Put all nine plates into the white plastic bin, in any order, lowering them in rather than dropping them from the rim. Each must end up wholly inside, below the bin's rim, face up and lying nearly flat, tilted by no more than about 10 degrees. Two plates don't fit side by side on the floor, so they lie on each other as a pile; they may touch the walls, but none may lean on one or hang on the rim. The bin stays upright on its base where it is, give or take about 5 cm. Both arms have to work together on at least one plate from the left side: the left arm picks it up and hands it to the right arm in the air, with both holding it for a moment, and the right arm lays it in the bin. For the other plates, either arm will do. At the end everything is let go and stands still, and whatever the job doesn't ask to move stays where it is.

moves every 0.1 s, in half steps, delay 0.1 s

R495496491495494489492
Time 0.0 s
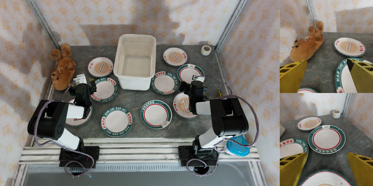C560 R577720390519545587597508475095 L412712386466529589594508533094

R493494483489488478492
R487488469482484468487
R481476458482480459491
R479474444478480454487
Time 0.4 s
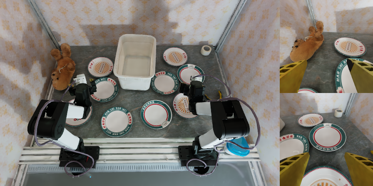C560 R573718388516548586599497483079 L412712386466529589594508533094

R484484432475484449491
R486494419470486446487
R488498410465488446492
R490500403465490444488
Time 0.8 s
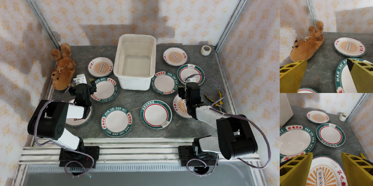C560 R566713379515552584597476498062 L412712386466529589594508533094

R493502400465492444491
R507504425472498456495
R510500426474500455491
R505490424476498455492
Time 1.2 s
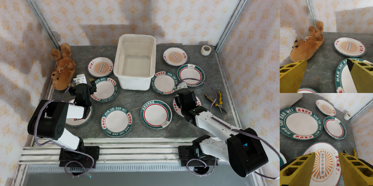C560 R561716367520560577590457511050 L412712386466529589594508533094

R500478437483498463500
R500470437486500467492
R505470432484502465491
R503474441487502469495
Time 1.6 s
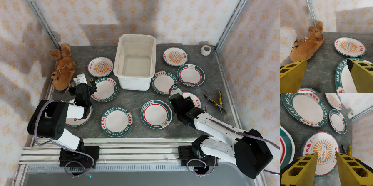C560 R555716356522566572579445526038 L412712386466529589594508533094

R506476436486500467500
R508482429482498461500
R502486422479490456500
R503484424478488454500
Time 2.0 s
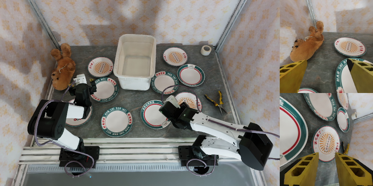C560 R549716346524570567568438540038 L412712386466529589594508533094

R514490435478486454500
R517494445479484456500
R522504462480482460500
R521514473482480466500
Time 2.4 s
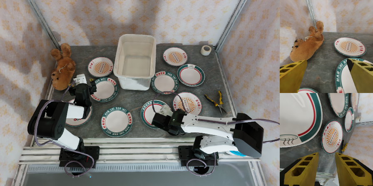C560 R547719337530573562550433555038 L412712386466529589594508533094

R520508484486486475500
R523512493490490480500
R527516500493494483500
R528522504495496485500
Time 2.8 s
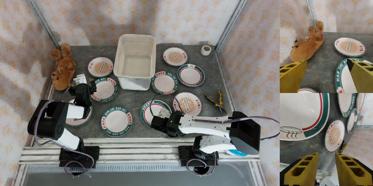C560 R547721336531574560543433560038 L412712386466529589594508533094

R523518506497496488500
R517516508499496490500
R515514508500498492500
R517514509500500492500
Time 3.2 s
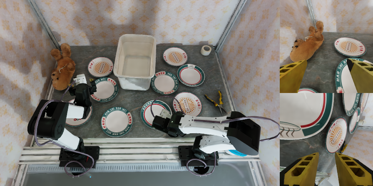C560 R548724337531574560541433562038 L412712386466529589594508533094

R519514509500500492500
R517508508500498492500
R514502504500498492500
R513500502500498492500
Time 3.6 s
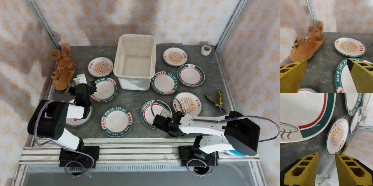C560 R549726338531574560541433562038 L412712386466529589594508533094

R515498500500500492500
R516498499500500492500
R516498499500500492500
R516498497500500492500
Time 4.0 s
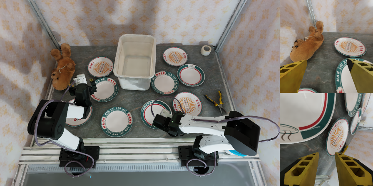C560 R549727338531574559541433562038 L412712386466529589594508533094

R512498499500500494500
R510496499502500493500
R510496499502500493500
R510496499
R508496500
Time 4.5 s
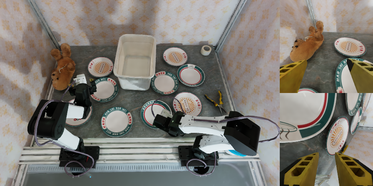C560 R550727338532573560540432562038 L412712386466529589594508533094

R506498500
R504498499
hold
hold
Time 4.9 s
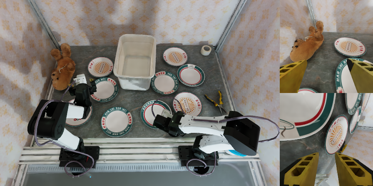C560 R551726338534572560538431562038 L412712386466529589594508533094

hold
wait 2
R499516504
R502532508
R500540515
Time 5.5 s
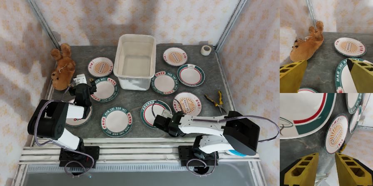C560 R553728337536572559536431563038 L412712386466529589594508533094

R492540523502500508500
R484530532506498513500
R481524535506496513500
R482518537506496513500
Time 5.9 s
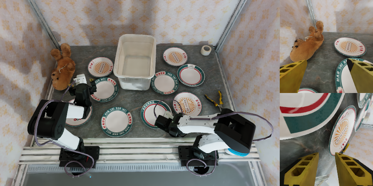C560 R555734339538572557537431562038 L412712386466529589594508533094

R483514541505496511500
R484508544505496509500
R484506546505494509500
R485502548505494509500
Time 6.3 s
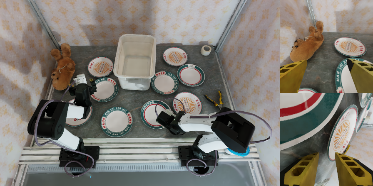C560 R557736343539572557538431562038 L412712386466529589594508533094

R487502550505492509500
R487504548503492510492
R486506544503492510492
R482512537503492512481 L508500491497500503494
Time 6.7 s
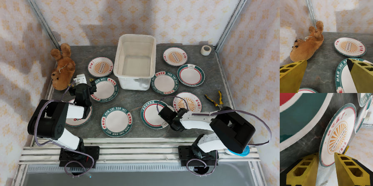C560 R559736348540572557537431562030 L412712386466529589594508533094

R478516531503492512485 L516498483493500506494
R476516526504492513476 L526498469489500512490
R472512525506494515484 L533494457486500515493
R473500521505494515490 L536494444481498520490
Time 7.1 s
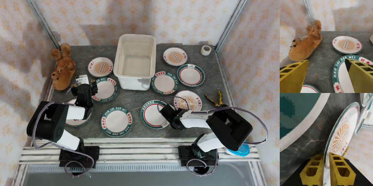C560 R560737351541569560536428559009 L417711384468531590595512529083

R472496510496492516492 L537500435476496526494
R473470506496492514492 L537506427471496529491
R469442507496492516492 L535512421467494530493
R471444507494492516493 L515510437472490527500
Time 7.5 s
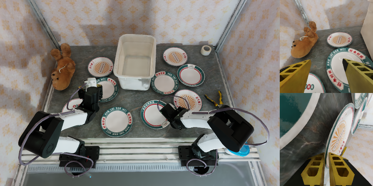C560 R559733352540568561537427558006 L428711375470537588595525521071

R472436504493492512495 L511502445478490523493
R479422508498492507495 L511492451481490522494
R475398520507494508495 L522486446481492522500
R475404528513496509495 L515482458488492516500
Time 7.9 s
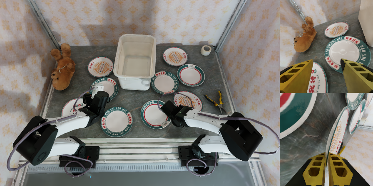C560 R558726349537574556536432564005 L434713367468545584592537515065

R473398535517494508495 L511484453487490519493
R471396538516492506495 L511488447483492522493
R468380541518490505495 L526484440482496524500
R468396541521490506495 L512488455487494520500
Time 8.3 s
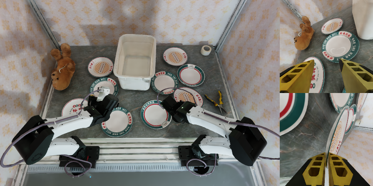C560 R556716351536573557535432565005 L442711360469550581590543508058

R465396546521490508495 L504494449485492525494
R464394548520488505495 L506492444483494528494
R458380556523486506495 L521486437482498530500
R461398553523488508495 L507484454488496524500
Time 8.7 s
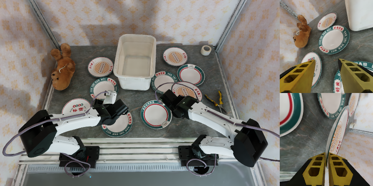C560 R553705355533572561532431565005 L449712353467556577587550501053

R460404556523488506495 L499484452487496527493
R459406558520486503495 L505484446485498527493
R449392567520484505495 L524484439479504529500
R455402561523488508495 L511486453484502523500
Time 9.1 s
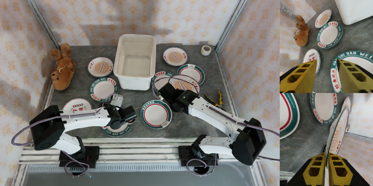C560 R548697360530571564527430566005 L456712346465558573582556494046

R452404562524486510495 L502486451482500524494
R448408563521484508495 L505488446481502527494
R437396575521482508495 L524486439477506530500
R446406566522486512495 L511486453485504525500
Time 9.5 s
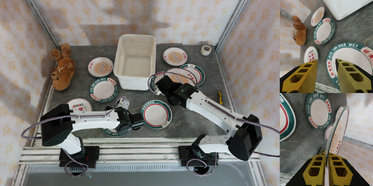C560 R542690366527570567520428567005 L462712339465563569579560485041

R443408567523484514495 L504486455483504526495
R439412570521482515495 L504484451481504528495
R426406582522478517495 L519484444479508529500
R418402589522476519495 L524486441478510531500
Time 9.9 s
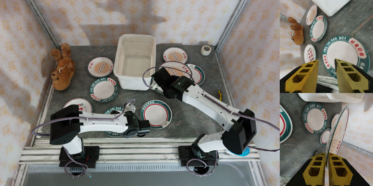C560 R536685372523570568514428568005 L469712332465567565574562476037

R414402590525474520495 L517488443478510531500
R410404591525474520495 L511488447479510533500
R407408594525474522495 L509488447480510533500
R402410598528474523495 L510488449480512533500
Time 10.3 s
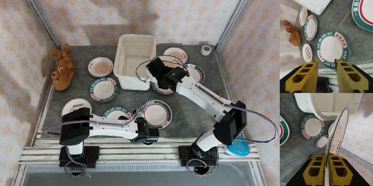C560 R527681380516571568505430571005 L477713323465572560569563465037

R405412595528474525495 L507488454480512533500
R401416596528474525495 L504490457483512534500
R398418599527472528495 L501492462483512534500
R416416583529478527495 L488490474489510533500
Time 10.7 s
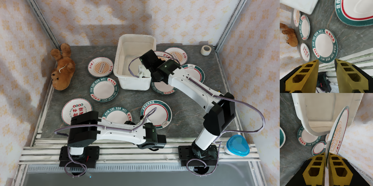C560 R516681389509573568497432573005 L484715317465575556564563456037

R423416577529480529495 L485488477490508530500
R419420578529480527495 L486492479490508530500
R404422591527476529495 L495496474488510531500
R407426588527478528495 L491498478490510530500
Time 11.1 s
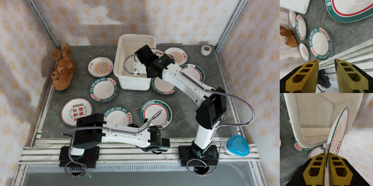C560 R509681395503574567491433574005 L487717313464577553561562450037

R410432583525478528495 L483502484493508531500
R416430577527478528495 L477502492494508531500
R420426574527480529495 L476504497496506530500
R435420563527484529495 L476496497497506526500
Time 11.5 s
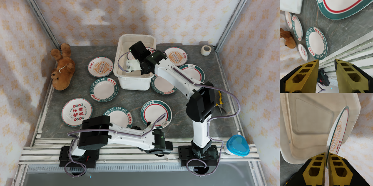C560 R500685400498576565485436575005 L488720311462577551556563447037

R442418559529488529495 L474500503500504523500
R449414555529488529495 L471502507499504519500
R449414555529490529495 L470508511501504518500
R451416552529490529495 L466512512501504518500
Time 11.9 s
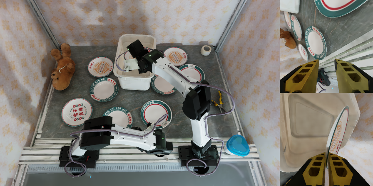C560 R498686402496576564483436575005 L488722311461577550554564445037

R451418552527492529495 L468510512501504518500
R452418550527492529495 L470510513503502518500
R453418551527492529495 L472508517503502516500
R456418548527490528495 L470510517503502518500
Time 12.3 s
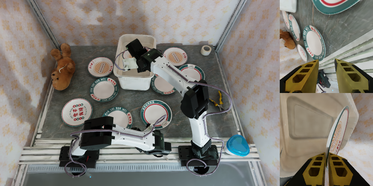C560 R496686404494576564483436575005 L487724311461577550554563445037

R457418546527492528495 L469506515503502518500
R461418545527492528495 L472500512503504518500
R462416542527494528495 L472496512503504518500
R464416540527494528495 L472494512503504518500
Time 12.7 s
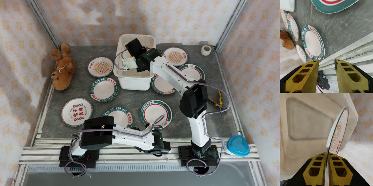C560 R495687404493576564482436575005 L486726312461577550554563445037

R464416542527494528495 L472492512504502520500
R464418540527494528495 L472492512504502520500
R468422539526494526495 L474490510503502518500
R470436534525496522495 L475488507505504517500
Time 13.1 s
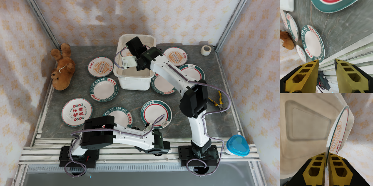C560 R494682406489574566484433573005 L485727313459577550553564445037

R475450528520498519495 L479488506504502513500
R480458523517498516495 L485492505503502510500
R482462518514500513495 L492496500502500506500
R487468514514500511495 L496498499
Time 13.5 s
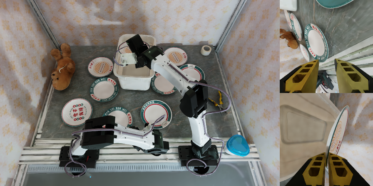C560 R491679408485571569486429569005 L483725313456573552549568445037

R493476510510502507495
R495486506507502504495
R500492500
R503496497
